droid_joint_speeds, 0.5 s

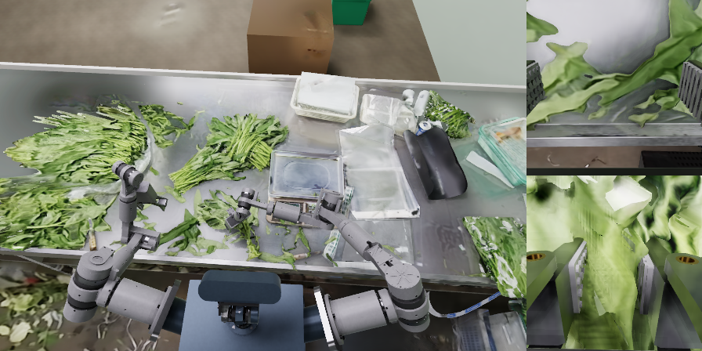R joints -30 108 36 -65 34 80 39, 381 108 39, 24 19 -95, 63 -77 0, 23. L joints 42 92 -99 -108 -23 150 -28, 379 432 166, 1 -2 -100, -1 -100 2, 81. Camera -104 -48 1315, 50 3 -87, 5 -100 0

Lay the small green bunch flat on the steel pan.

[0.13, -0.06, -0.05, -0.08, 0.15, 0.06, 0.08, 0.78, 0.00, 0.00, 0.00, 0.00, 0.00, 0.00, 0.00, 0.00]
